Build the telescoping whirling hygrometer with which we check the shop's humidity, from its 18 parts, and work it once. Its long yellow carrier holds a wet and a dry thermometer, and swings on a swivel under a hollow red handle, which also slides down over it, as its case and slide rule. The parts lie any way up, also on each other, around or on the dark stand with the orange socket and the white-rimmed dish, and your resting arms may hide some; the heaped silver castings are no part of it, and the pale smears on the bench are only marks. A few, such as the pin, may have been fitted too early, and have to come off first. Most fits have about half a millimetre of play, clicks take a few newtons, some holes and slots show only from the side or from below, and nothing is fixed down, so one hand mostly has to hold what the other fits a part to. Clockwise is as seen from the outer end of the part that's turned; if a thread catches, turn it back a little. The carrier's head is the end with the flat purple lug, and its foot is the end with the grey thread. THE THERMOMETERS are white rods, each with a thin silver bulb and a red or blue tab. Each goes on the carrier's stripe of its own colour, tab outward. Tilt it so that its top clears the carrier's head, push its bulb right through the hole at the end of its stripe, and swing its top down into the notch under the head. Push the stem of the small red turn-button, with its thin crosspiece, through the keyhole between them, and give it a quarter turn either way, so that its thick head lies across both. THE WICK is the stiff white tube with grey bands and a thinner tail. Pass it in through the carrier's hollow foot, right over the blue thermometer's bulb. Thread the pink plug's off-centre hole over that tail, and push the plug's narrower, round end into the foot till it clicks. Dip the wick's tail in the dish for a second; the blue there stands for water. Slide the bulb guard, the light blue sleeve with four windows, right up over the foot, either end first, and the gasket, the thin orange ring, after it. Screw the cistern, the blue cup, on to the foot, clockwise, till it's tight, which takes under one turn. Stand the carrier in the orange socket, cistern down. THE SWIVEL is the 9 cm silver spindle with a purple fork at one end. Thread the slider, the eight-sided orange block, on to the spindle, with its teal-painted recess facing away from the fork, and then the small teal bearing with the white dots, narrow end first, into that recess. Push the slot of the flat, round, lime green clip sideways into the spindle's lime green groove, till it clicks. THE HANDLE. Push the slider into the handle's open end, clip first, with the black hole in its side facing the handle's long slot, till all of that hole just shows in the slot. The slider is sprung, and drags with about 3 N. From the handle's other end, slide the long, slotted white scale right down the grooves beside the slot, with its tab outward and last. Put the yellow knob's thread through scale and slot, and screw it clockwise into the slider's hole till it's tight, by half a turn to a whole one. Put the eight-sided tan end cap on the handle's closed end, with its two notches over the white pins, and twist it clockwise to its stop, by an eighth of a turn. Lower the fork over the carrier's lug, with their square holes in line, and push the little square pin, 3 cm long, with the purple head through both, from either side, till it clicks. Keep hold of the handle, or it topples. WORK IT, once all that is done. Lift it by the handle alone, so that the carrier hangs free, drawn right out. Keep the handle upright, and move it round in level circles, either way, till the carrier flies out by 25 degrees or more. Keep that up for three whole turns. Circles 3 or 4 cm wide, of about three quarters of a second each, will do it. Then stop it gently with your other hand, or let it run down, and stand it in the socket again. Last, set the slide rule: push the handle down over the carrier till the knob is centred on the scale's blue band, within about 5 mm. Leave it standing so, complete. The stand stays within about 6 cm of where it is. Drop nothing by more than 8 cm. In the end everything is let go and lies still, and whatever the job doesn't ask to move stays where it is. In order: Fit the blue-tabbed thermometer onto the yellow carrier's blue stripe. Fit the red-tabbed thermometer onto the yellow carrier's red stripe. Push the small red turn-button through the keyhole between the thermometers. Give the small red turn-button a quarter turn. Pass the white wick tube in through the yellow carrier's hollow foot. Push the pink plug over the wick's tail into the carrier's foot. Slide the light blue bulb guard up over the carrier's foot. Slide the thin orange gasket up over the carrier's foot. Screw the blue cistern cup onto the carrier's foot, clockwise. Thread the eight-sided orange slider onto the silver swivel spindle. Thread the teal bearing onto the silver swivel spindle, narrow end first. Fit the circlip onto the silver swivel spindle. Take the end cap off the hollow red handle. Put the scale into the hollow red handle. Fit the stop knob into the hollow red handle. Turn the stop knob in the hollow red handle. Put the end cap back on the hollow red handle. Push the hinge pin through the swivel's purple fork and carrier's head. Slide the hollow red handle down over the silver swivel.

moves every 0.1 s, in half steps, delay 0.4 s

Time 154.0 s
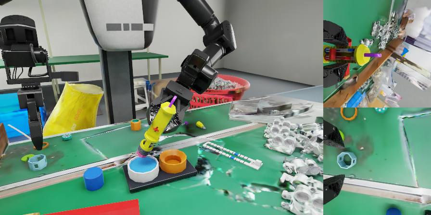C520 R409577375500599488550489414055e345481429 L496552353462525411415452523033e559504481

R497504501504506500500 L497508501
R496504500504506500500 L496510503
R498504499504506500500 L497510501
R496504498506506501500 L497510501
R497504501505506498500 L497508501
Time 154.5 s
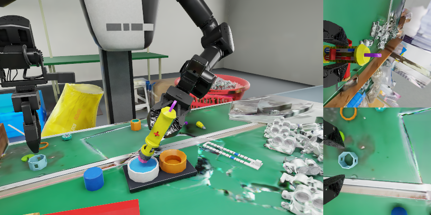C520 R408578374500600492545493411056e346482428 L496555353462523410415453524033e557506481

R497506501504506500500 L497508501
R496506500504506500500 L497508501
R498504499504506500500 L497508501
R496504500504506500500 L496510503
R497504501505506498500 L497508501
